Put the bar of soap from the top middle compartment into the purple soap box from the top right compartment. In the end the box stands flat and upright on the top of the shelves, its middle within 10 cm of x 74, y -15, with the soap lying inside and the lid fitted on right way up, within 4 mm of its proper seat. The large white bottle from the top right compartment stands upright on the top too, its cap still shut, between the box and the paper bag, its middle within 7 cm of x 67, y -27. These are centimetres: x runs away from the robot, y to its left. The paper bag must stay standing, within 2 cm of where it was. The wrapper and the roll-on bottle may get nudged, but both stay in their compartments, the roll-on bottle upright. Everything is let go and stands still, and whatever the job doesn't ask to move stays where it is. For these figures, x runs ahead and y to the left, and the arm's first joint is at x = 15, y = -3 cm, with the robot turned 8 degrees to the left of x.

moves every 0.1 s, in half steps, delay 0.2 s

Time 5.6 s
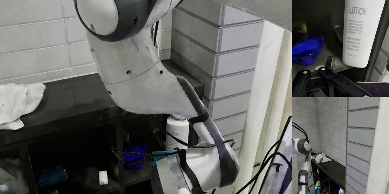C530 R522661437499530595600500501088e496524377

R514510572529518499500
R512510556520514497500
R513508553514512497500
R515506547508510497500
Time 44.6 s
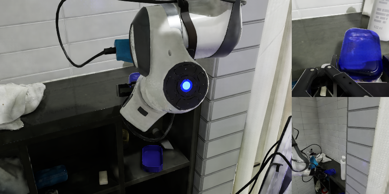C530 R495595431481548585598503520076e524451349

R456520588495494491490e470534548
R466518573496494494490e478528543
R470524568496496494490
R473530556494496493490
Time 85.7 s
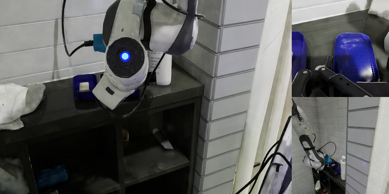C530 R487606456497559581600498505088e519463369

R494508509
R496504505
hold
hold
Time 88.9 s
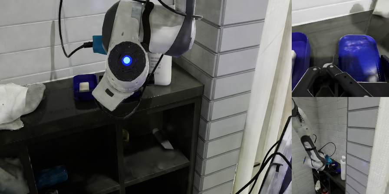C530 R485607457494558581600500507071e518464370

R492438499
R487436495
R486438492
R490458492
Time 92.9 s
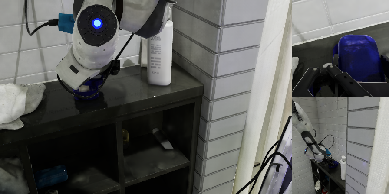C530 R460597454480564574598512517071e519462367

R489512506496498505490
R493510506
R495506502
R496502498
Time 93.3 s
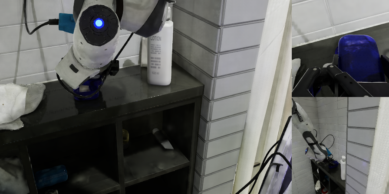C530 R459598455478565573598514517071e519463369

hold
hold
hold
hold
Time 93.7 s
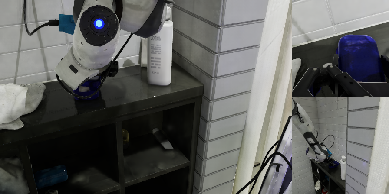C530 R458599455477565572597515517071e519464370

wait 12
R500498494
R497500490
R496502488
R495502485503502499490
R495502485
R495500485503504497490
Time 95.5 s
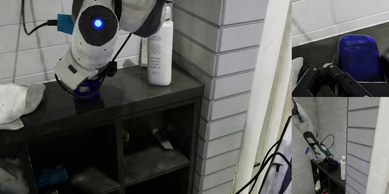C530 R457599454477565572597515518071e519464369

R497500486503504497490
R498500488506504496490
R498500488507504494490
R500502489507504492490
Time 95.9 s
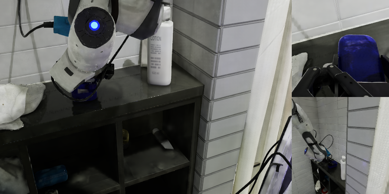C530 R456599451476566572597515518071e518464368

R500502489507502492490
R500504489508502490490
R500506489508502490490
R500508489508504490490
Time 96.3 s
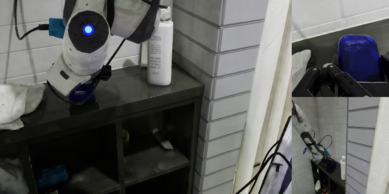C530 R454599449477564573597514518071e517464367

R501508487508504490490
R501510487508504490490
R501512492508504490490
R502516494508504490490
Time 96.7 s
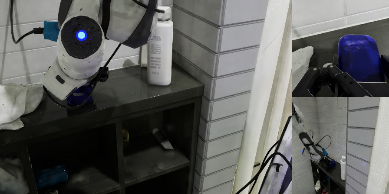C530 R453599447479563575598511519071e516464365

R503520497508502490490
R503524499508502490490
R503528499508504490490
R502530496508504490490
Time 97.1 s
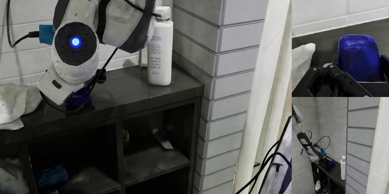C530 R452599446480561576598508519071e515464364

R502532496508504486490
R502532494507502483490
R502534494506502481490
R504536495504502480490
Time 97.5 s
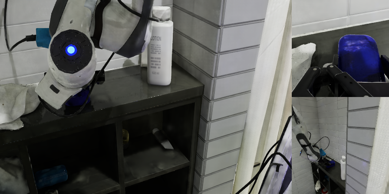C530 R452599446482559579598505519071e514465363

R504536495502502486490
R504532502503504493490
R501524509503504499490
R500518511503504503490
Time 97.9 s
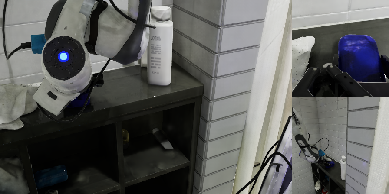C530 R452602444485559579598499520071e512465362

R497516512
R497516512
R498516510
R497516512
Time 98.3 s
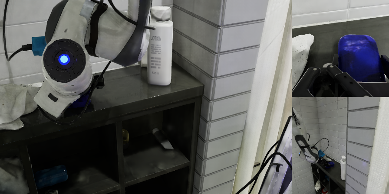C530 R452603443485559579598500519071e512466362

R497514512
R498514510
R497514507
R497512503
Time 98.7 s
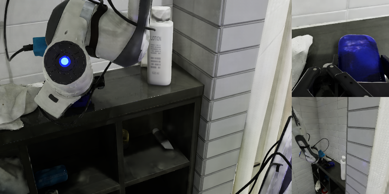C530 R453603444485558580598500518071e511466362

R498512499
R499512497
R500512496
R500512496
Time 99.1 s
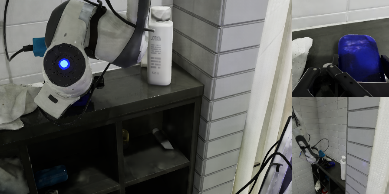C530 R452603445485557581598500518071e511467363

R500512496498500499518
R500512496498500499518
R500512496498500499518
R499508497498500499512
hold
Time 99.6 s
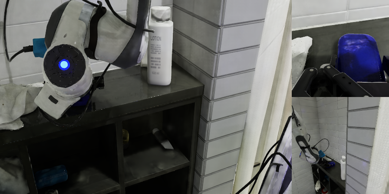C530 R452604445485558580598500518082e510468363

R497490503
R498488504
R502490501
R504492500
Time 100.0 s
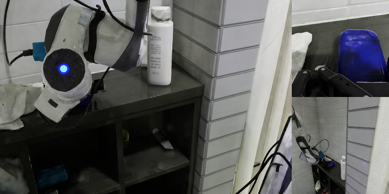C530 R452606445485558580598500518089e510469363

R503494497
R503494497
R504494495
R506476485
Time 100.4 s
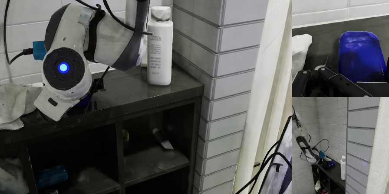C530 R452605445485558580598500518089e510469363

R508460475
R514442454
R519430437
R527428407
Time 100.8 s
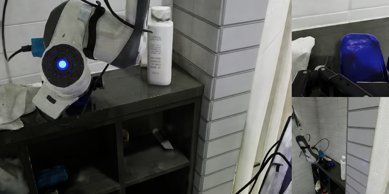C530 R451602444484558580598501518089e511466362

R534430384
R536440385
R537448398
R533464434504502495500
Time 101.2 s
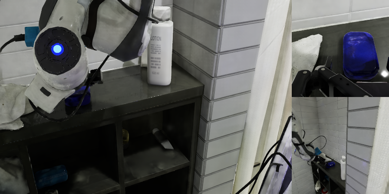C530 R452594433484559579598502519089e518459357

R529476466504502495500
R522488487504502495500
R519494497504504495500
R513498499504504495500
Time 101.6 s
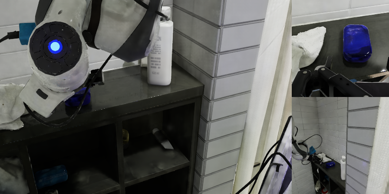C530 R454589423483559579598502519089e523453351

R513498499
R508498497
R505498498
hold
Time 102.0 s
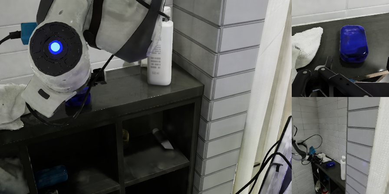C530 R456588423485558580598501518089e523452351

hold
hold
hold
hold
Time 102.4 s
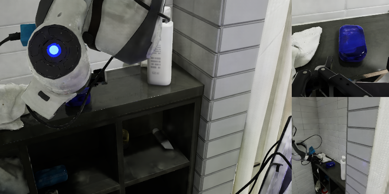C530 R456588423486558580598500518089e523452350

hold
hold
hold
hold
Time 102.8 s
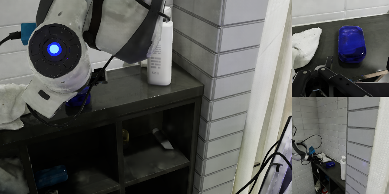C530 R456588423486558580598500517089e523452350

hold
hold
hold
hold
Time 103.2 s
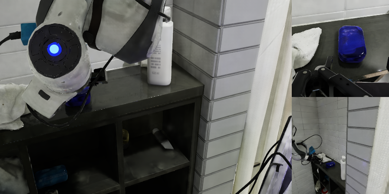C530 R456588423486558580598500517089e523452350

hold
hold
hold
hold
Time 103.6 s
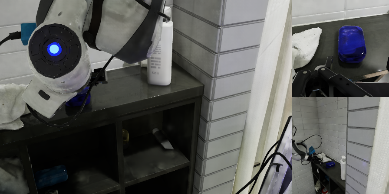C530 R456588423486558580598500518089e523452350

hold
hold
hold
hold
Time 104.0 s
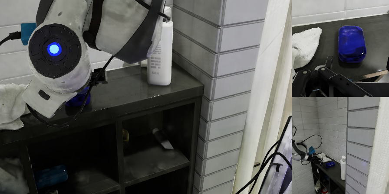C530 R456588423486558580598500518089e523452350

done
